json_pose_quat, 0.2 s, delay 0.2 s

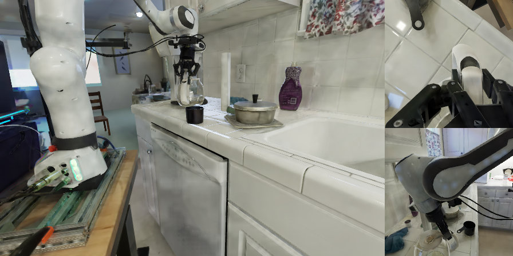R 390 332 155, -14 -29 -95, -90 44 0, 29. Camera 285 -617 198, 13 95 -28, 99 -15 -3
{"arm": {"position": [0.390, 0.332, 0.155], "rotation": [0.139, 0.522, -0.837, 0.085], "gripper": 0.029}}

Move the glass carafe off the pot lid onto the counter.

{"arm": {"position": [0.390, 0.331, 0.129], "rotation": [0.138, 0.522, -0.837, 0.085], "gripper": 0.000}}
